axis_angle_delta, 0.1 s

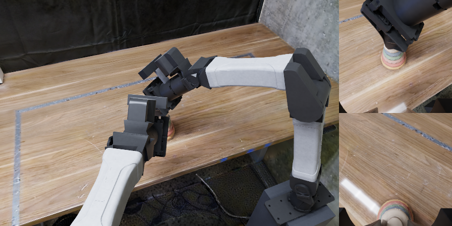R 388 30 112, 54 39 -74, 59 -81 0, 43. L 242 111 139, 65 -37 -67, -50 -87 0, 46. Camera -200 230 746, 65 -25 -72, -37 -93 0

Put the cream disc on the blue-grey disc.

right position: -0.3 -0.2 0.8; gripper: 5.8
left gripper: 4.6
